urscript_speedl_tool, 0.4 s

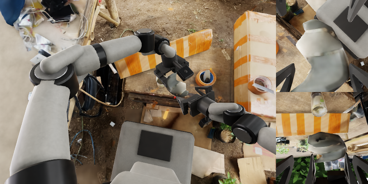R 145 615 145, -40 69 59, -88 -12 -46, 89. L 92 625 211, 21 85 -48, -84 -9 -54, 81. Camera 919, -9 96 25, 100 10 0

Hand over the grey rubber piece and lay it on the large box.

speedl(in_tool([0.000, 0.002, 0.009, 0.00, 0.00, -0.01]), a=5) # right
rq_move(0) # right
speedl(in_tool([0.002, -0.003, 0.003, -0.03, -0.01, 0.03]), a=5) # left
rq_move(142) # left
